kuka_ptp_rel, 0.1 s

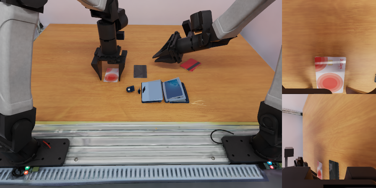R joints 17 112 51 23 -39 52, 363 -54 54, 40 78 -47, -4 -51 -86, 17. L joints -28 121 84 -54 0 -24, 296 126 12, -1 0 -100, -7 -100 0, 68. Camera -196 31 425, 70 -3 -71, -3 -100 2

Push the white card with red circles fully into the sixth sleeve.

R: GRIP(17.4)
L: PTP_REL {A1 0.00, A2 -0.06, A3 0.00, A4 -0.05, A5 0.06, A6 -0.02}
L: GRIP(62.3)
